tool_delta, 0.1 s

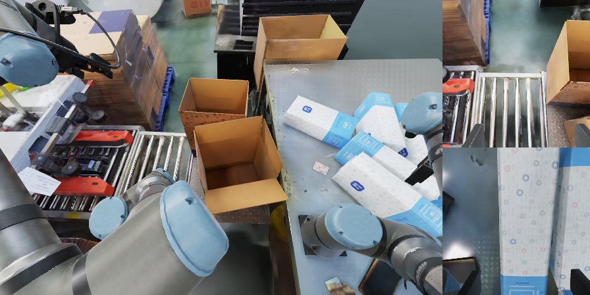R 569 532 231, 10 99 -14, 80 0 60, 87. L -396 342 493, 2 86 50, 100 1 -4, 87. Camera 1102, -3 84 54, 100 4 0

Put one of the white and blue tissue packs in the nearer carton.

R489501500499500502500
